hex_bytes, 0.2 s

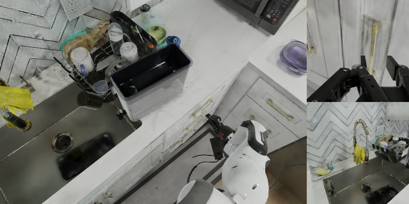R 285 989 402, -41 48 78, -33 -87 37, 37. Camera 1118, 0 89 45, 100 0 0

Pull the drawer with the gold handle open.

7FC80882A800800800923
